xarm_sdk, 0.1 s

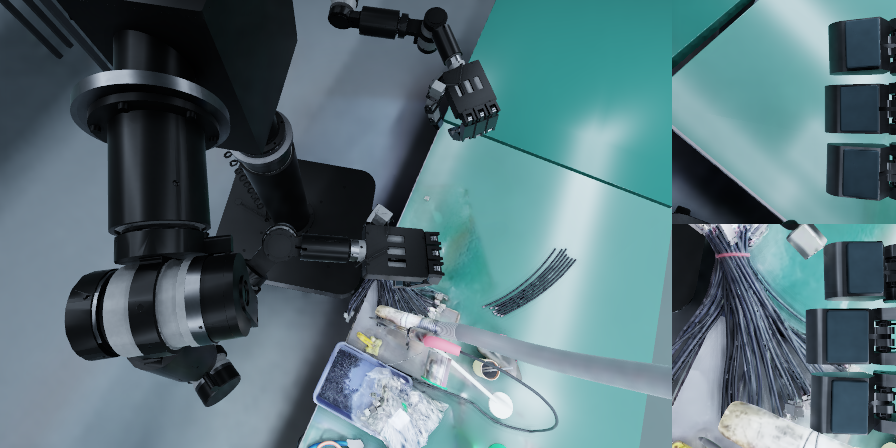R 364 -215 187, -12 -1 -99, -87 49 10, 11, tips -111 -71 126, -94 -92 116, -65 -103 115, -44 -123 111. L 472 196 123, 0 13 -99, 93 -38 -5, 26, tips -112 68 129, -97 98 125, -75 118 126, -51 135 118. Base. Camera 257 -417 920, -6 31 -95, 98 19 0
right.set_servo_cartesian([364.2, -215.0, 186.5, 174.2, -3.7, -119.0])
right.set_gripper_position(82)
right.move_thumb(-111.2, -70.6, 126.4)
right.move_index(-94.2, -91.8, 115.9)
right.move_middle(-65.5, -103.3, 115.3)
right.move_ring(-43.7, -122.5, 110.7)
left.set_servo_cartesian([472.3, 196.1, 123.0, -177.0, -6.6, 67.5])
left.set_gripper_position(192)
left.move_thumb(-112.0, 68.5, 128.7)
left.move_index(-97.0, 97.9, 125.4)
left.move_middle(-74.6, 118.1, 126.1)
left.move_ring(-51.2, 135.4, 118.1)
base.move(0.0, 0.0, 0.0)

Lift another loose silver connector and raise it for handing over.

right.set_servo_cartesian([337.7, -249.8, 197.5, 174.0, -3.6, -117.8])
right.set_gripper_position(79)
right.move_thumb(-111.1, -70.0, 127.0)
right.move_index(-93.8, -91.5, 116.6)
right.move_middle(-65.3, -103.1, 115.0)
right.move_ring(-43.9, -122.8, 111.4)
left.set_servo_cartesian([472.4, 196.0, 122.9, -177.0, -6.6, 67.5])
left.set_gripper_position(189)
left.move_thumb(-112.5, 68.2, 128.8)
left.move_index(-96.6, 97.4, 125.1)
left.move_middle(-74.3, 117.6, 125.9)
left.move_ring(-50.8, 134.9, 117.9)
base.move(0.0, -0.1, 0.0)
